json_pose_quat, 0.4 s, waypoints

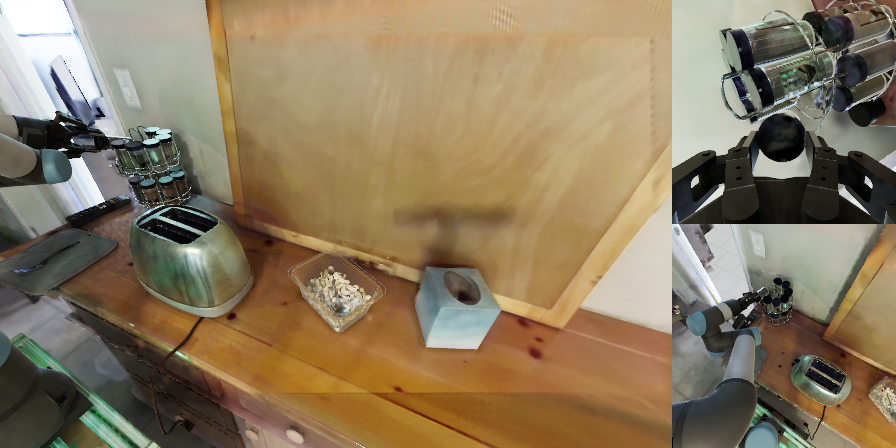R 453 380 243, 92 -9 -37, -31 39 -86, 41. Camera 53 -570 533, 75 33 -57, 44 -90 5
{"arm": {"position": [0.453, 0.380, 0.243], "rotation": [0.446, -0.435, 0.705, -0.337], "gripper": 0.041}}

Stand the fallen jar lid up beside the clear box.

{"arm": {"position": [0.346, 0.362, 0.375], "rotation": [0.453, -0.486, 0.681, -0.308], "gripper": 0.001}}
